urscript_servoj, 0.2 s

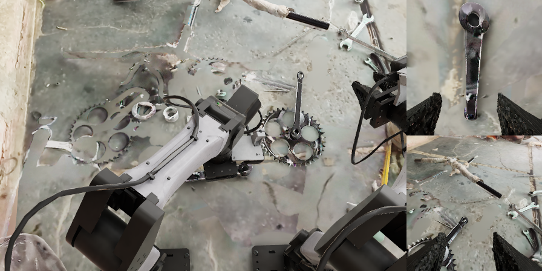R joints -47 84 56 -23 -61 -46, 340 -313 211, 85 37 -38, 39 -92 -1, 50. L joints -38 92 64 -62 0 44, 213 2 84, -1 0 -100, -99 -13 1, 59. Camera -12 27 865, 35 0 -94, -3 -100 -2
servoj([-0.8155, 1.4599, 0.9858, -0.3994, -1.0675, -0.7977]) # right
rq_move(120) # right
servoj([-0.6698, 1.6013, 1.1109, -1.0792, 0.0033, 0.7599]) # left
rq_move(95) # left

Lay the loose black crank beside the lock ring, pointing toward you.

rq_move(118) # right
servoj([-0.6701, 1.6291, 1.0490, -0.9457, -0.0047, 0.7753]) # left
rq_move(97) # left
